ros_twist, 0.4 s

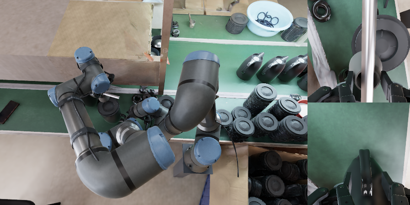R 233 175 112, 13 51 -85, -97 24 0, 46. L 299 301 276, 0 1 -100, -97 24 0, 43. Camera -183 2 1128, 46 1 -89, 4 -100 1

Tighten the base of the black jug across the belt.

right_twist: {linear: {x: 0.002, y: 0.009, z: -0.016}, angular: {x: 0.00, y: 0.00, z: 0.00}}
right_gripper: {position: 0.046}
left_twist: {linear: {x: -0.028, y: -0.019, z: -0.009}, angular: {x: 0.00, y: 0.00, z: -0.01}}
left_gripper: {position: 0.002}
